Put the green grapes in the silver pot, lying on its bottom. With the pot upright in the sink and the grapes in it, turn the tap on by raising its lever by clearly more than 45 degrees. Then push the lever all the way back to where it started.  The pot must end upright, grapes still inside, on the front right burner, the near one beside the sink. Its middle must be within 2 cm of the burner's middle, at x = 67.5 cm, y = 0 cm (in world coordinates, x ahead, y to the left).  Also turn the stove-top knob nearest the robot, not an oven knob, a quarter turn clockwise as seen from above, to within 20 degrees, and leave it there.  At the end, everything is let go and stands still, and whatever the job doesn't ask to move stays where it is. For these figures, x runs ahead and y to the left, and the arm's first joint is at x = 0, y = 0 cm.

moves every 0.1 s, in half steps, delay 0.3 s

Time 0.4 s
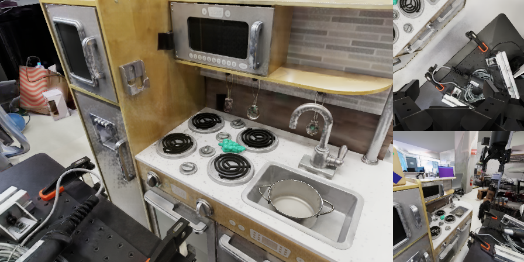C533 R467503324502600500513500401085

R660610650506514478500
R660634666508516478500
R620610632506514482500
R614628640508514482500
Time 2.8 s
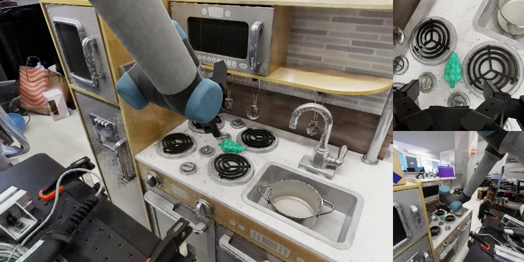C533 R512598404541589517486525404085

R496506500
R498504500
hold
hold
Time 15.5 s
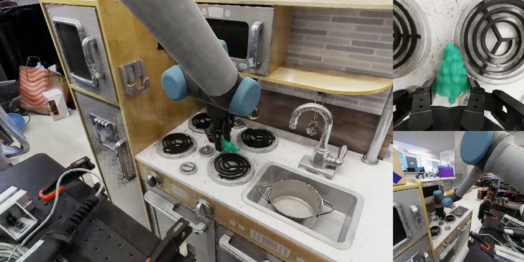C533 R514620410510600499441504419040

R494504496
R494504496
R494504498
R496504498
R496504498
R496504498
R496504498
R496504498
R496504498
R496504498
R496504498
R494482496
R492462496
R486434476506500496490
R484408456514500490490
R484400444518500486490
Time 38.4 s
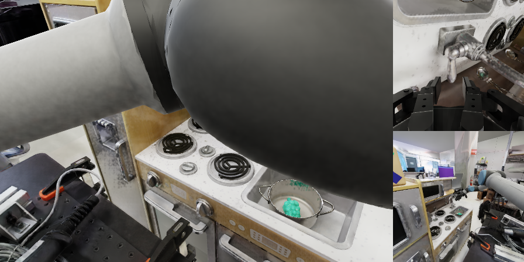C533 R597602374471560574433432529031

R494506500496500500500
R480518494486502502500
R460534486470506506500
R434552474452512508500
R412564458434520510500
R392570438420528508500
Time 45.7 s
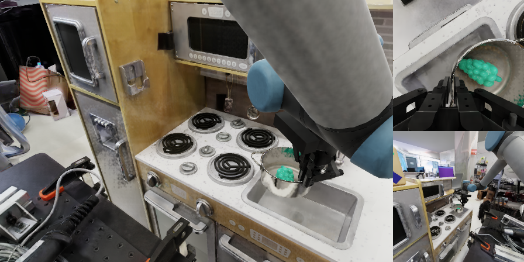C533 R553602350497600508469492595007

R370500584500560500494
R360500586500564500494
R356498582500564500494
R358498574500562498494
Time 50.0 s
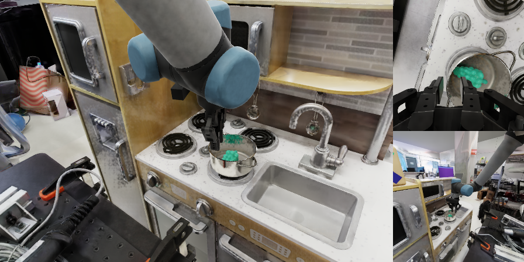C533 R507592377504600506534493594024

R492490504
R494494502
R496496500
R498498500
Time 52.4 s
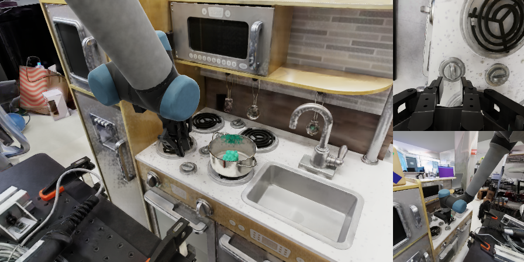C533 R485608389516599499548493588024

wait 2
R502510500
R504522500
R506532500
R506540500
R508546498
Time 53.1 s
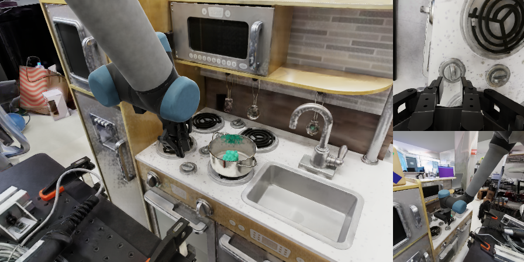C533 R485609389516599499548494588024

R508546498
R508542498
R508536498
R506526500500498500490
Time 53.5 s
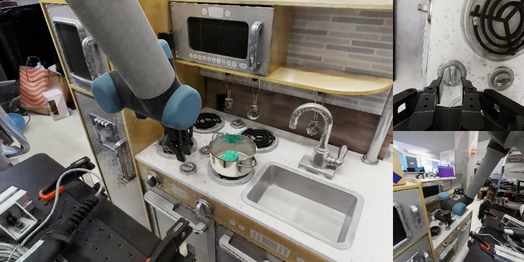C533 R486613389516599499548494588024

R504516500500498500490
R502508500500498500490
R502504500
R502502500500500500495
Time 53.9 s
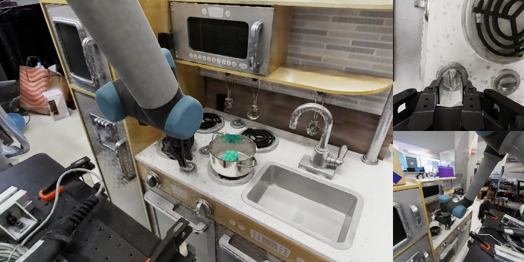C533 R487617389516599499547494588024

hold
hold
hold
hold
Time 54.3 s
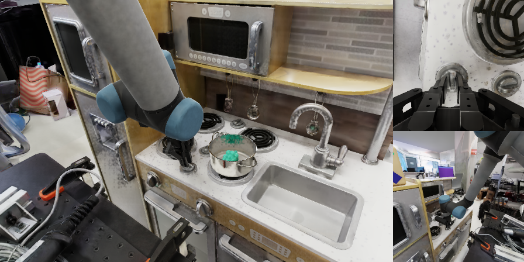C533 R487618389516599499547494588014

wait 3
R500500500504524500500
R500500500508548500500
R500500500514590500500
R500500500520624500500
R498500500524650498500
R498500500526666498500
R498500500528674498500
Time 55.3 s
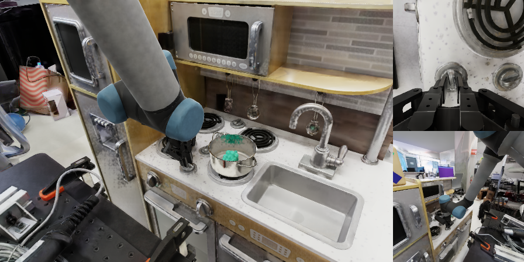C533 R487618389516599499562491578014

R498500500528678498500
R498500500526668498500
R498500498524656498500
R498500498520630498500
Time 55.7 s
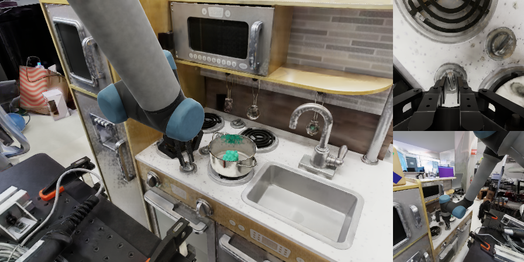C533 R487618389516599499596485524014

R498500498516604498500
R498500498510570500507
R498500500506542500507
R498500500504522500507
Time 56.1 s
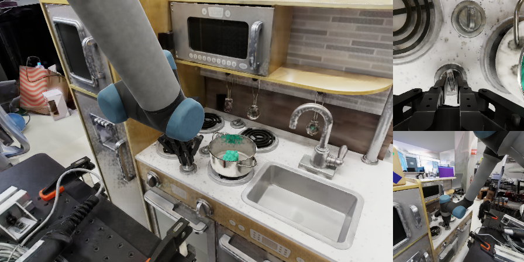C533 R487618389516599499590485460014

R498500500502512500507
hold
hold
hold
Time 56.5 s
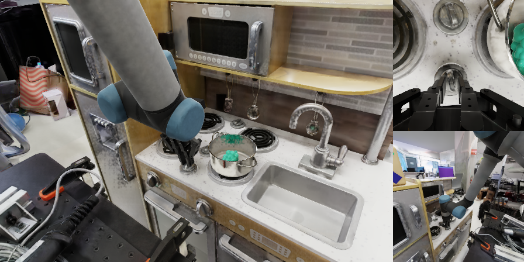C533 R487618389516599499579487440018

hold
hold
hold
hold
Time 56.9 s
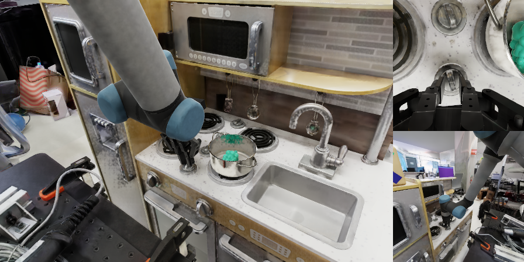C533 R487618389516599499577487438021

hold
R496474500
R492448500
R480406494500498500532
R468374488500498500532
R460364480500500500540
R456364476500500500540
R466398480500500500540
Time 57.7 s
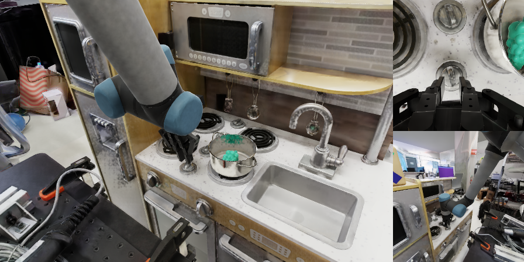C533 R486613389515599499577487438021

R476432486500500500540
R488460492500500500528
R494478496500500500524
R498488498500500500521
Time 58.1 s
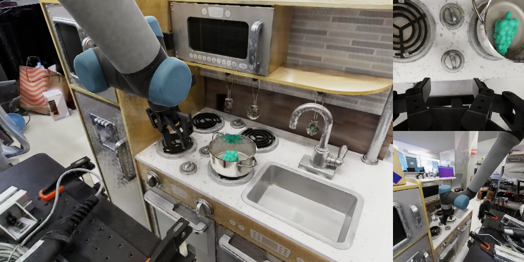C533 R481599386515599498578487438059

R500492500500500498510
hold
hold
hold
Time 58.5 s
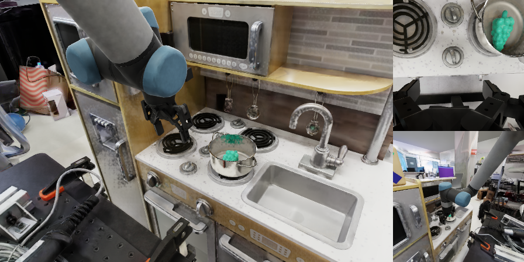C533 R480595386515599498578487439084

hold
hold
hold
hold
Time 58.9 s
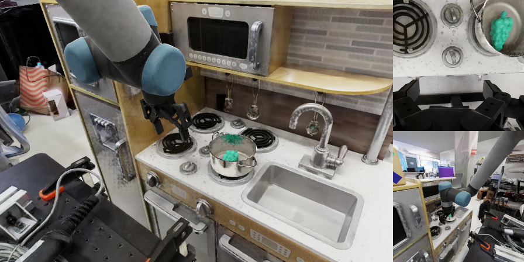C533 R480594386516599498578487439085

R500504500
R500504500
hold
hold
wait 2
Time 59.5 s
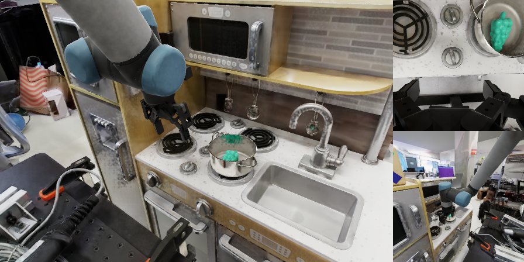C533 R480595386516599498578486439085

hold
hold
hold
hold
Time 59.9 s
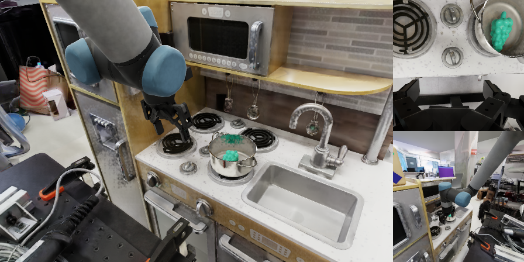C533 R480595386516599498578486439085

hold
hold
hold
hold
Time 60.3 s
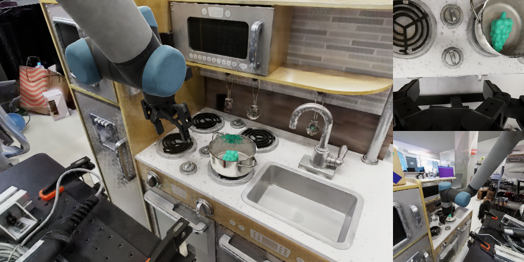C533 R480595386516599498578486439085

hold
hold
hold
hold
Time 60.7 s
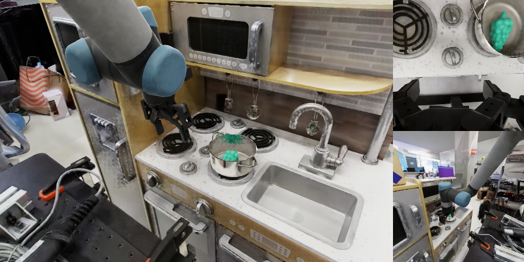C533 R480595386516599498578486439085

done
